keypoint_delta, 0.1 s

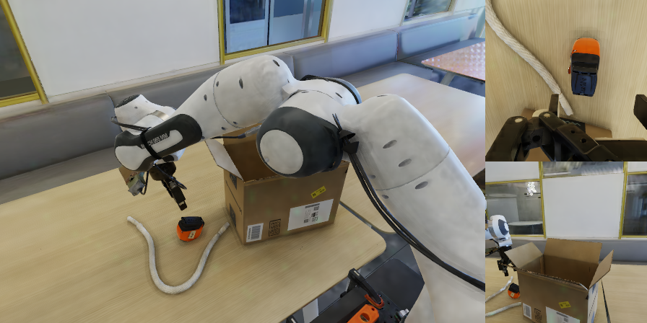R -195 637 685, 25 97 -1, -52 14 84, 73. Camera 790, 0 58 82, 100 0 0

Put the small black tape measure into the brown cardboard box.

R511546495498503499493501506
